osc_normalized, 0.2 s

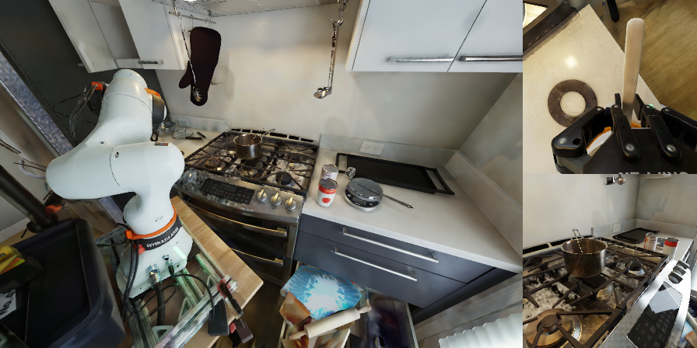R 196 693 101, -6 -26 -96, -96 29 -2, 24. Camera -13 -456 570, 58 56 -59, 68 -73 -2

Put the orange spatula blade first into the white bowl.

[-0.001, -0.001, 0.005, 0.000, 0.000, 0.000, 0.09]
